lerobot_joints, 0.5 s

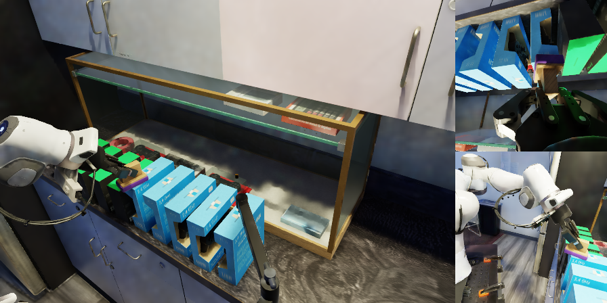R joints 90 74 -97 -150 94 143 -27, 492 -188 228, 51 -49 -71, 70 71 1, 23. Camera -252 -552 793, 83 8 -56, 6 -100 -6
{"j1.pos": 89.8, "j2.pos": 74.3, "j3.pos": -97.0, "j4.pos": -150.0, "j5.pos": 94.1, "j6.pos": 143.4, "j7.pos": -26.6, "grip.pos": 26}

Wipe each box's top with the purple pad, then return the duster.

{"j1.pos": 89.4, "j2.pos": 73.9, "j3.pos": -103.8, "j4.pos": -153.1, "j5.pos": 88.5, "j6.pos": 141.6, "j7.pos": -27.1, "grip.pos": 0}
